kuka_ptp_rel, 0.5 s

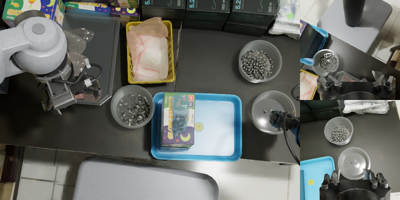R joints 23 9 -88 121 120 -24 39, 375 -303 169, 32 9 -94, -3 -99 -10, 57. L joints -38 -30 87 -118 -6 -4 70, 305 193 238, -18 -11 -98, -54 84 0, 87. Camera 157 -4 1268, 18 3 -98, 17 -98 0

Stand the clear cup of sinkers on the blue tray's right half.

R: PTP_REL {A1 -4.99, A2 2.75, A3 -3.18, A4 -11.26, A5 -5.19, A6 4.47, A7 -11.38}
R: GRIP(57.6)
L: GRIP(87.8)
